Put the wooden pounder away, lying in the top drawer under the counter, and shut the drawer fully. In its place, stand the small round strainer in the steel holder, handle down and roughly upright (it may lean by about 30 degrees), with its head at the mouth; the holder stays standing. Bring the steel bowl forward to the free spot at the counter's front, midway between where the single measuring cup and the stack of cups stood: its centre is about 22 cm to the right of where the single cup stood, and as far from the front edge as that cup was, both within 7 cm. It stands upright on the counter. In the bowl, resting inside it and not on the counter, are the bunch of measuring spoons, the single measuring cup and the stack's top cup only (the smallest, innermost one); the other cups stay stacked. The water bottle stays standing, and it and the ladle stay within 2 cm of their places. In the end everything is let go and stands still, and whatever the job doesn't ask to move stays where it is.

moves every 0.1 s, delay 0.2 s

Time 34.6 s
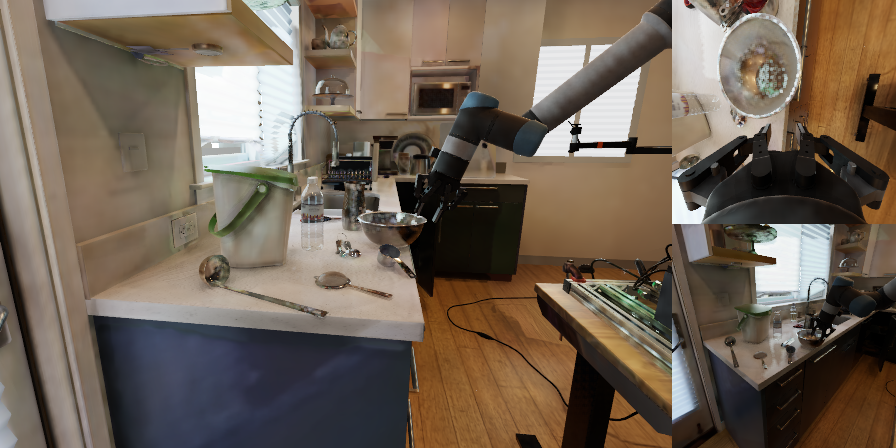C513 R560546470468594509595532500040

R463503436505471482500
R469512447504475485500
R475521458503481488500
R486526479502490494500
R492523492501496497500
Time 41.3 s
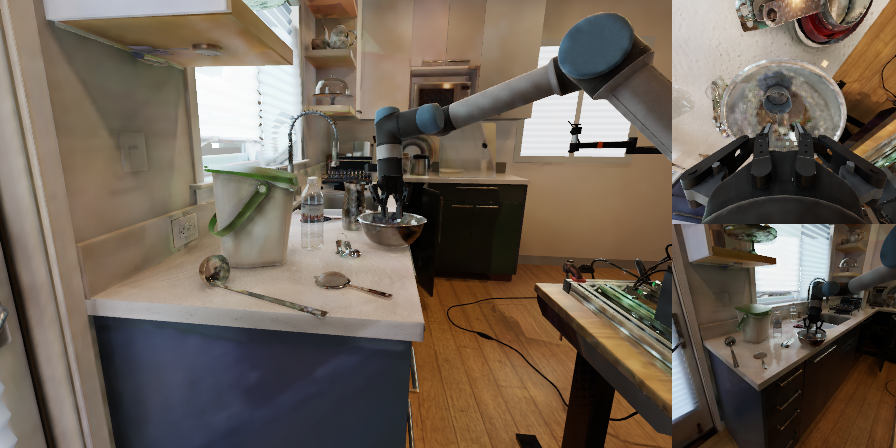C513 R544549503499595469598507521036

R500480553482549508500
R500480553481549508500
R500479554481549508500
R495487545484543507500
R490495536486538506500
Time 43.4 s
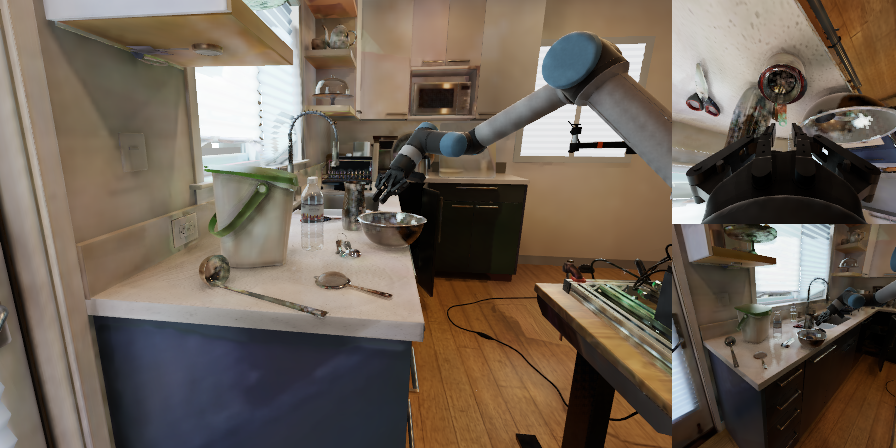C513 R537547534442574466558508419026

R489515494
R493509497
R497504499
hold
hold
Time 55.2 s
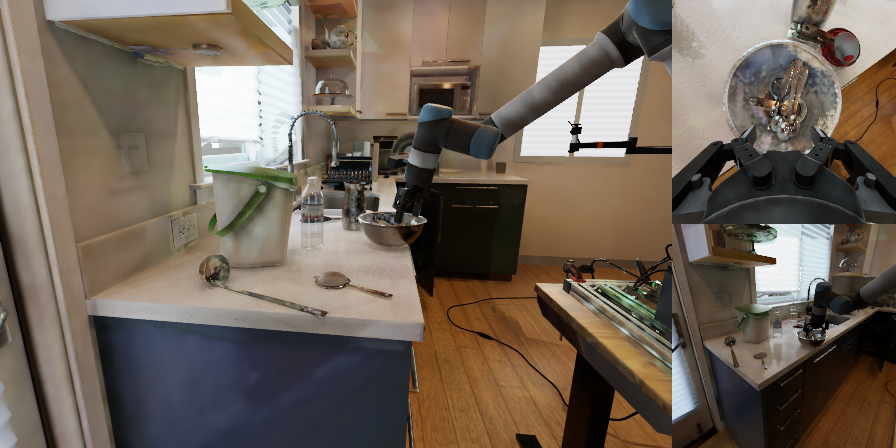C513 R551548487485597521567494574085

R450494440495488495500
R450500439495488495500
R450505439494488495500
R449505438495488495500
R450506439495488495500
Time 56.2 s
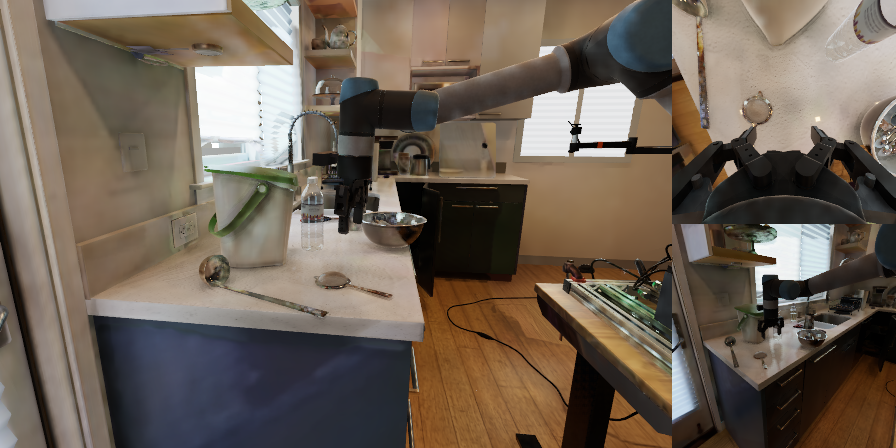C513 R509548437497600503537498593085

R487538483498497498500
R494528491
R500514497
R500506498
hold
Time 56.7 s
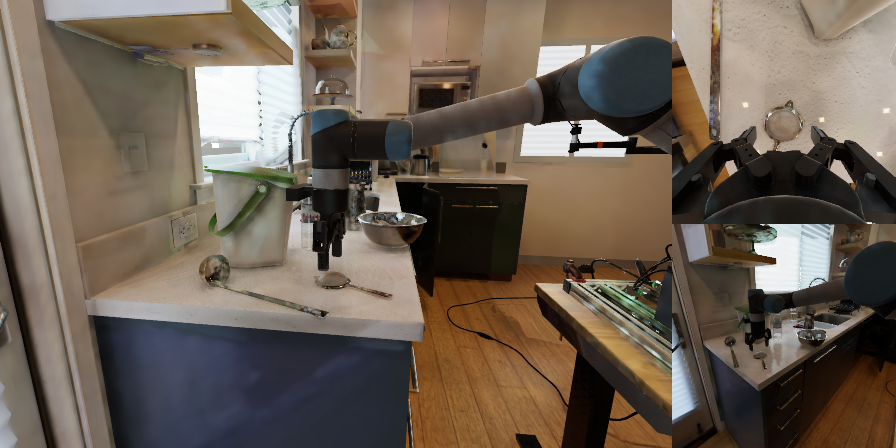C513 R500564426500600500530500595085

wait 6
R501504499
R503509499500501500500
R503513499
R503513500
R501513500
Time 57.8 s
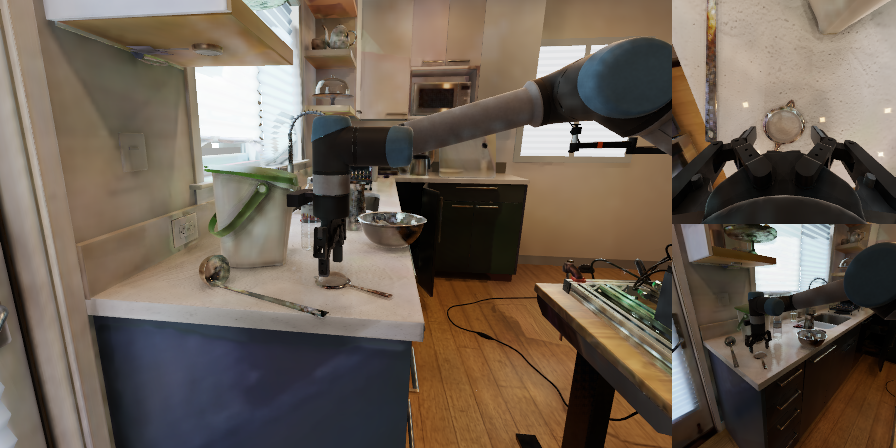C513 R501567426501600499531500595085

R501514500
R500514500
R501513500
R501508500
R501505500
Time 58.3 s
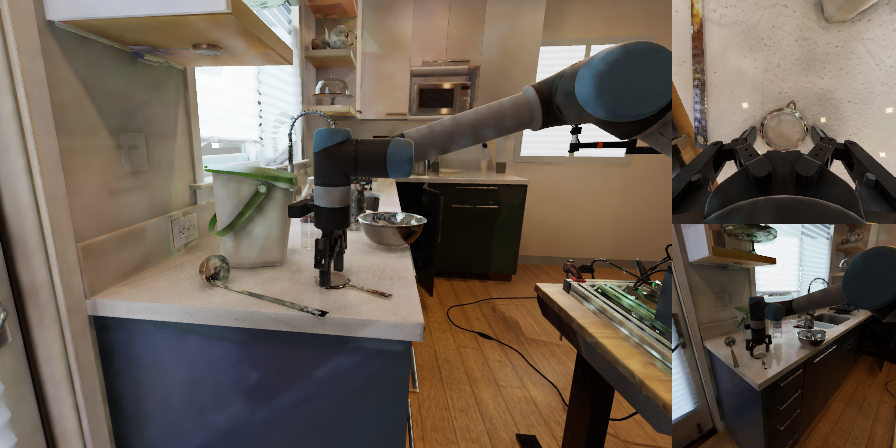C513 R501571426500600499531500595085

R501502500
hold
hold
hold
hold
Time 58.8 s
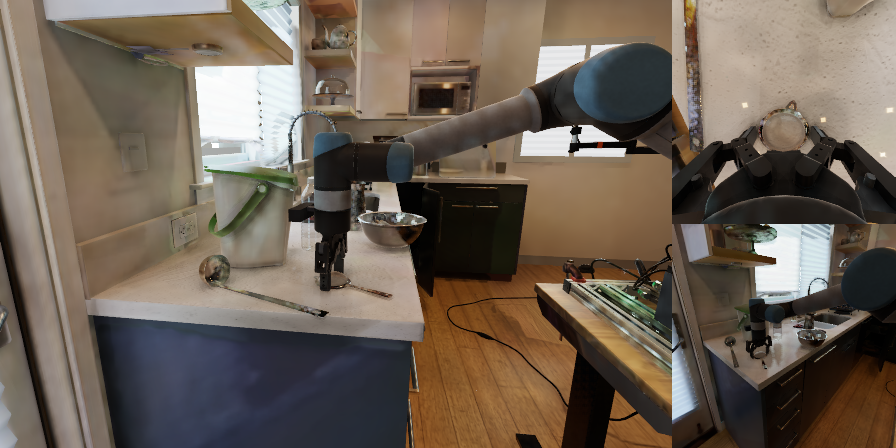C513 R501573426501600499531500595085

R500499500500501500460
R500498500500501500460
R500498500500500500460
R502498500500500500460
R501499501500500500460
R501499501500500500460
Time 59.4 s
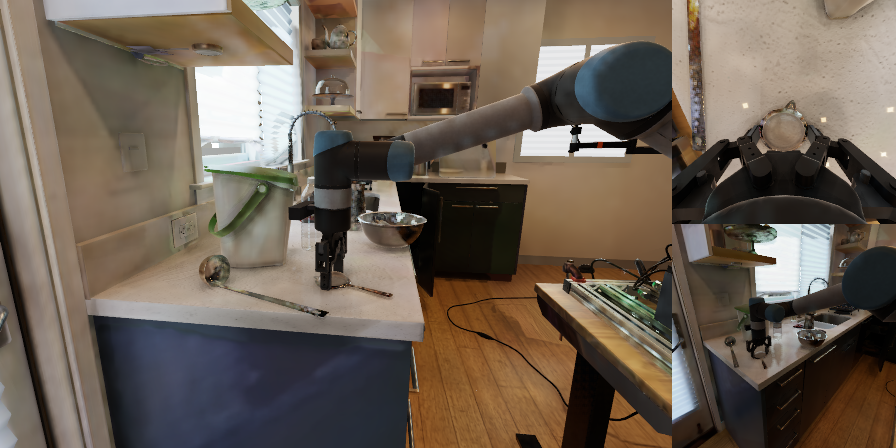C513 R501572426500600499531501595074

R500499501500500500460
hold
R500486501
R500472502
R500455512502499503490
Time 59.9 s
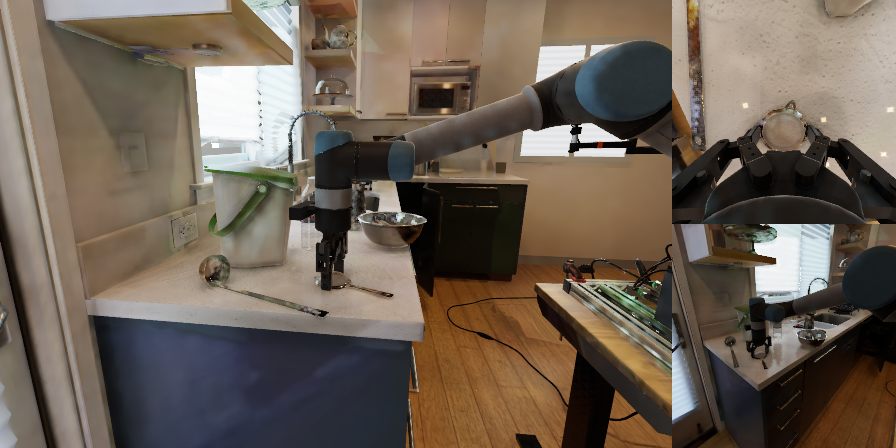C513 R502572426500600499531501595074

R500446522504499507490
R502446542507499513490
R504451555508499518490
R506456566509498521490
R506456567510497521490
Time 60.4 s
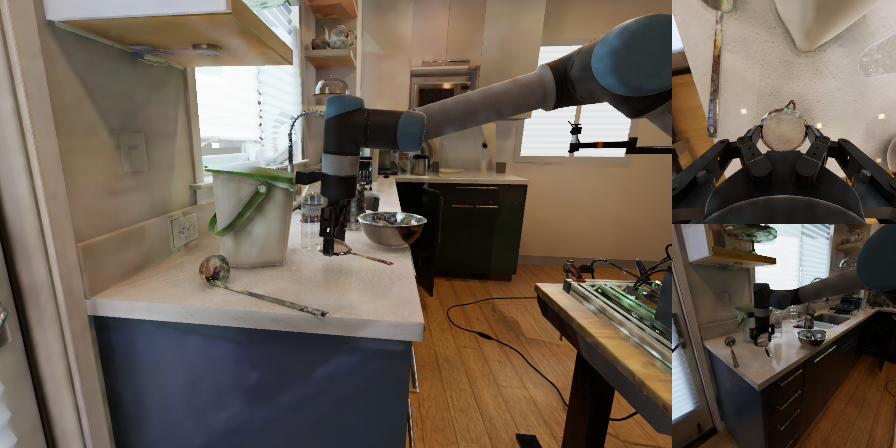C513 R502554435491599505530498595074

R506457567510497521490
R507457567510498520490
R507457567509498521490
R507456566510498521490
R507456566510498521490
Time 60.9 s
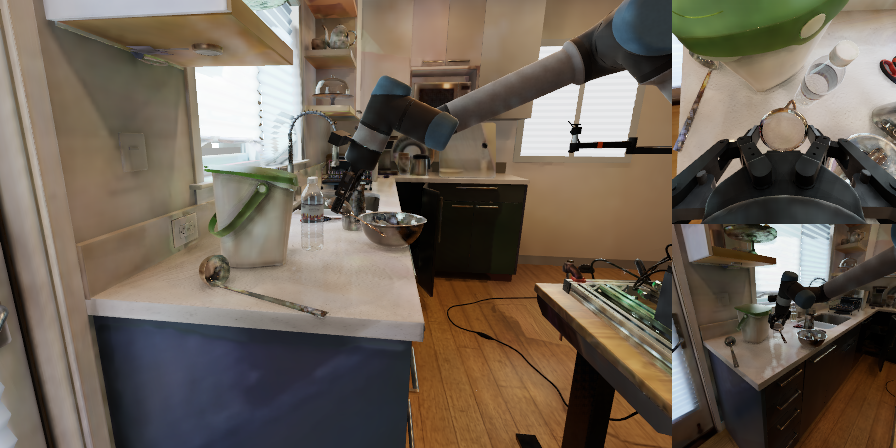C513 R505535467456588519527493596074

R507456566510498520490
R508457566509498520490
R508457565509497521490
R508457565509498521490
R508456566510498521490
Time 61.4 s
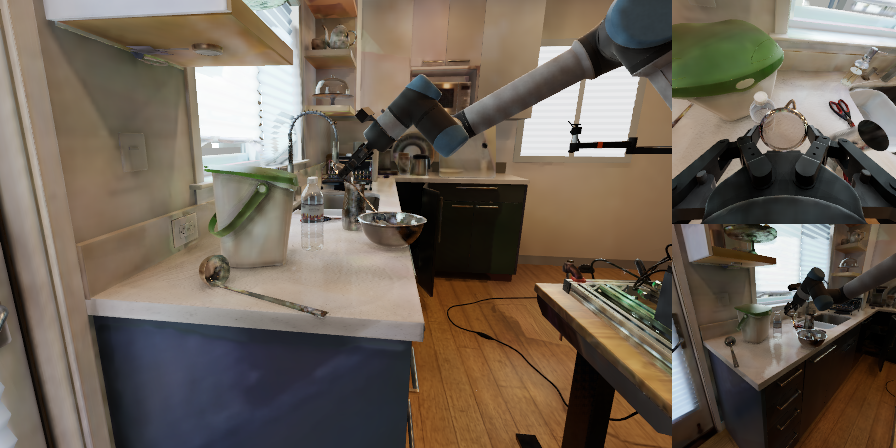C513 R508517496430566528527487596074

R508458566510498520490
R508459566510497521490
R508460565509497521490
R508461565509498521490
R509470563509498519490
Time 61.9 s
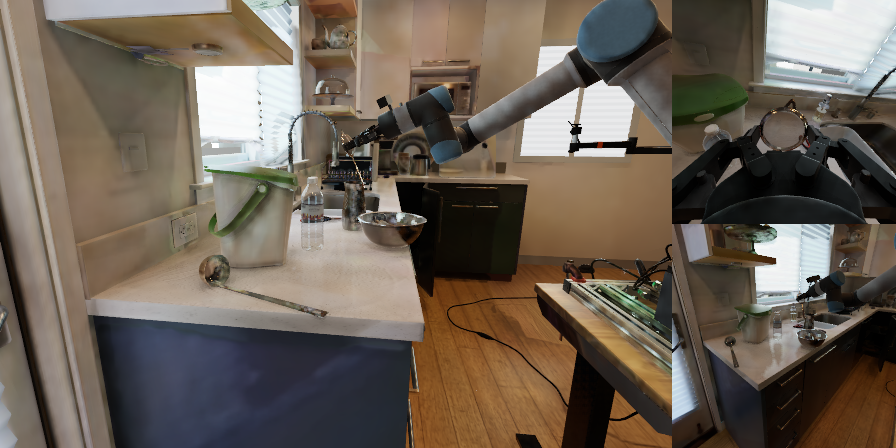C513 R512498525412534532528482594074

R509480561509498519490
R508511538506499512490
R506535516502500506490
R505553499
R505553498
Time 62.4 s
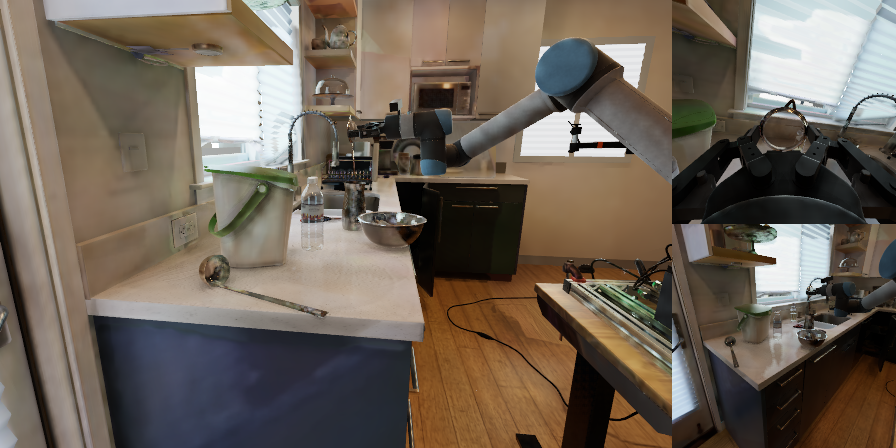C513 R515495546406509533530478593074

R505550498
R504545499
R504539500
R503536500
R503529500
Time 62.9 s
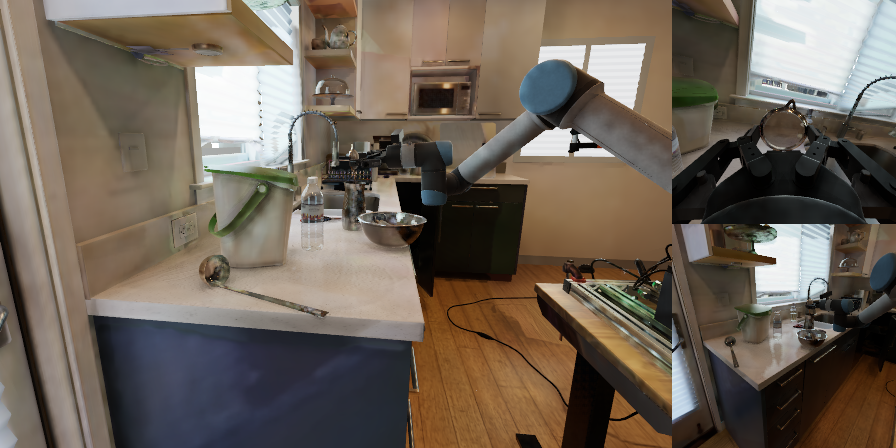C513 R517516544406509533530479593074

R503525500
R502514501
R502507501
R501501502
R501501502
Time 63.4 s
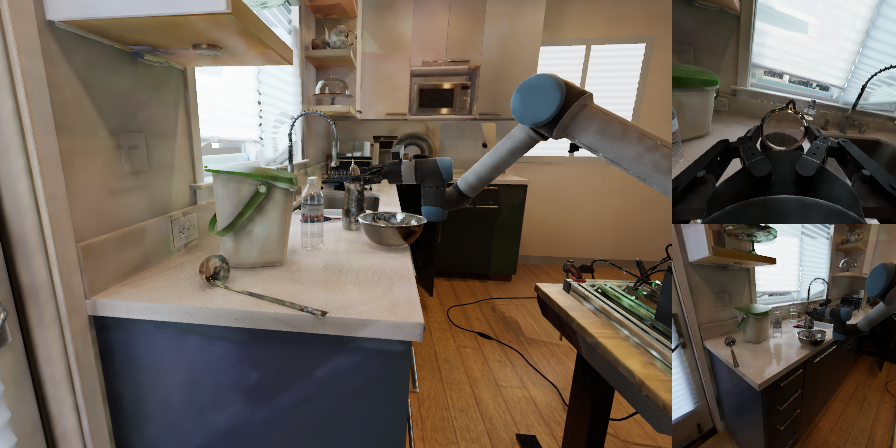C513 R518526543406509533530479593074

R501500502
R501500502
hold
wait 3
R500500500500500500514
R500500500500500500511
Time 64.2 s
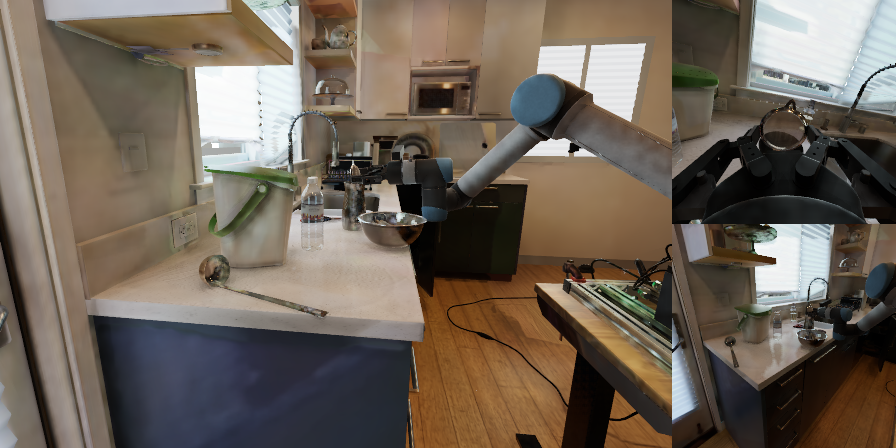C513 R518526544406509533530479593074

R511494497499500497511
R521488493498500493507
R534480488497500489500
R539475486497500488500
R543473485496500488500
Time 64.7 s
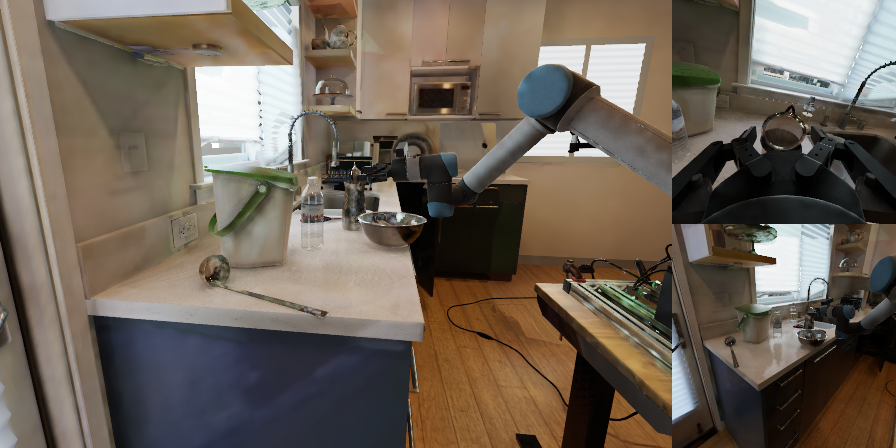C513 R524523542407517532529479593085

R542473486496500489500
R532478489497500491500
R524483491499500493500
R511490495500500497500
R506494497
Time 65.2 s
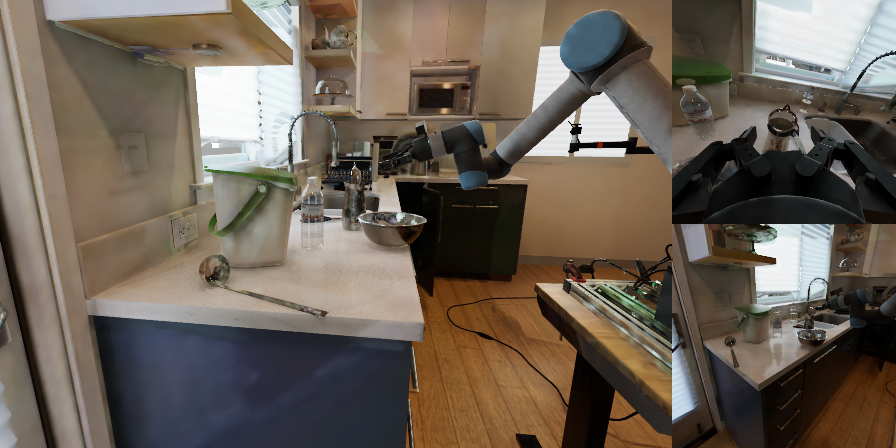C513 R540514536411534531525480595085

R500497500
R501498500
R500497500
R501498499
R500498499
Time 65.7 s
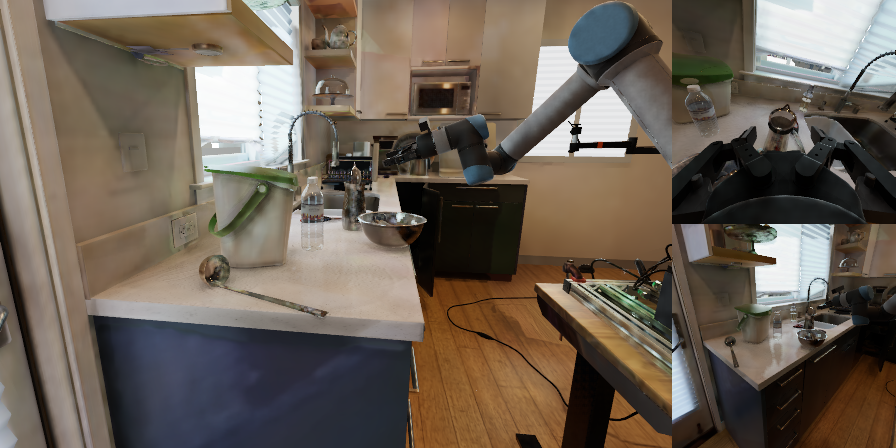C513 R541513536412535531525480595085

hold
hold
hold
hold
hold
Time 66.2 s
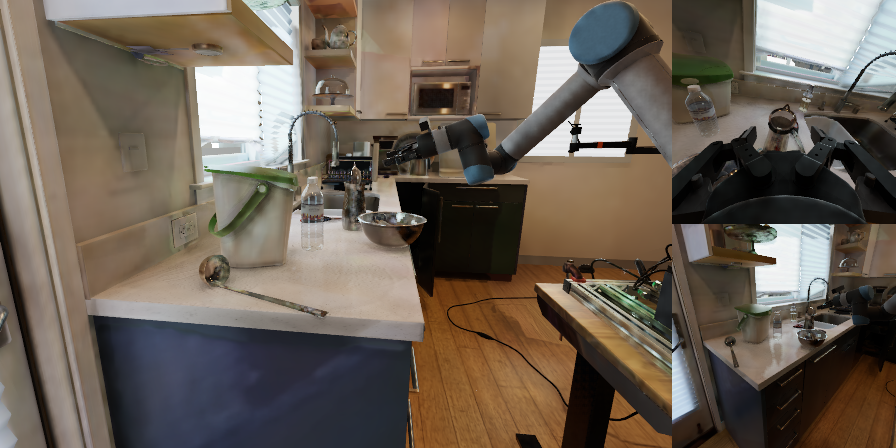C513 R542513536412535531525480595085

hold
hold
hold
hold
hold
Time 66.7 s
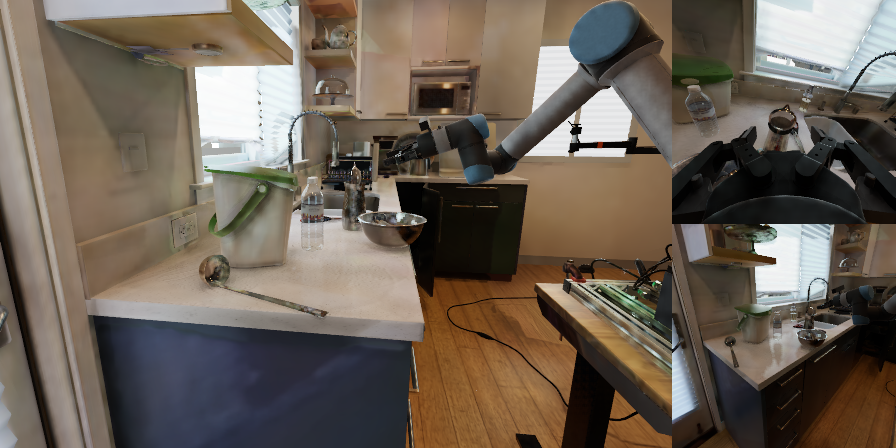C513 R542513536412535531525479595085

done
